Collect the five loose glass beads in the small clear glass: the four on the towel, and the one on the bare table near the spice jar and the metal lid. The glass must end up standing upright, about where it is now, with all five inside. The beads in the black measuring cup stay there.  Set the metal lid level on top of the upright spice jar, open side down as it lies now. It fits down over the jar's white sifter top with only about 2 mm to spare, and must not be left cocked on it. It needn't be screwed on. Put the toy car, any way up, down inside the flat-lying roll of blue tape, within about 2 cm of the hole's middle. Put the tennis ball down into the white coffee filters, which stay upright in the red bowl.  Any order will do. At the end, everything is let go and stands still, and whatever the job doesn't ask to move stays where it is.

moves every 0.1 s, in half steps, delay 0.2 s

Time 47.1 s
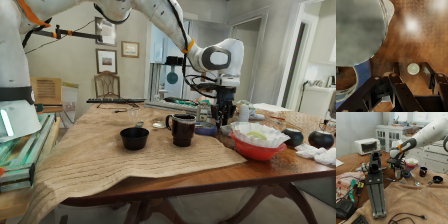C513 R562555422500600500585500552035e452444401

hold
hold
hold
hold
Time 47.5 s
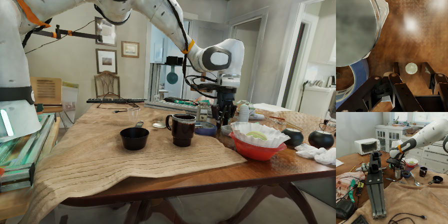C513 R563555423500600500586500552035e453444401

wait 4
R497500499500500500464
R497502499500500500464
R497502499500500500468
R497502499500500500477
R496500498500500500483
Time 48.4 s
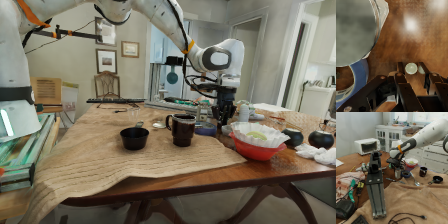C513 R563555423500600500586500552020e453444401

R496496498500500500483
R496476498500500500483
R496454498
R487410494
R474372488
R432364469499494503490
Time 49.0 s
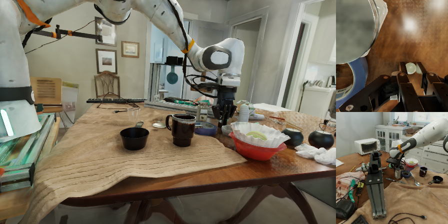C513 R563553423501600500586499552017e452443401

R388372451499490503490
R343414434499484505490
R313450424500480504490
R299476419501478502490
